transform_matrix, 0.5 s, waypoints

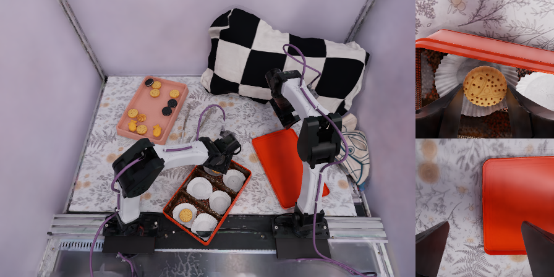R 413 -281 122, 14 -48 -87, -95 -30 1, 89. L 234 -11 35, 39 -16 -91, -38 -92 0, 48. Camera -180 6 971, 50 2 -86, 1 -100 -2
right matrix: 0.271 -0.952 0.140 0.413 -0.825 -0.305 -0.475 -0.281 0.496 0.013 -0.868 0.122; gripper: 0.089
left matrix: 0.841 -0.380 0.385 0.234 -0.347 -0.925 -0.156 -0.011 0.416 -0.002 -0.910 0.035; gripper: 0.048

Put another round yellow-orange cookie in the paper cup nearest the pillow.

right matrix: 0.271 -0.952 0.140 0.413 -0.825 -0.305 -0.476 -0.281 0.496 0.013 -0.868 0.123
left matrix: 0.843 -0.380 0.380 0.235 -0.347 -0.925 -0.156 -0.005 0.411 -0.001 -0.912 0.026; gripper: 0.038
